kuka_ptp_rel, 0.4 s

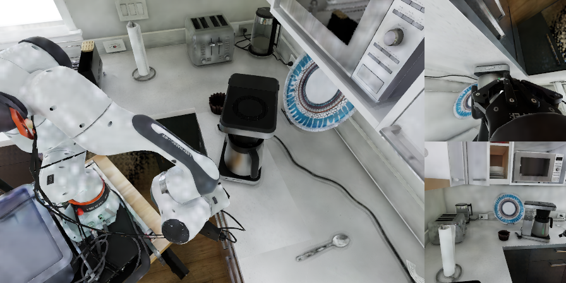R joints -32 -1 -31 -146 68 126 -134, 342 -325 87, 70 27 -66, -35 94 2, 3. Camera 39 -602 873, 43 44 -79, 71 -70 0

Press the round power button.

PTP_REL {A1 -0.94, A2 7.34, A3 2.54, A4 4.91, A5 0.25, A6 -4.12, A7 -4.04}
GRIP(3.5)
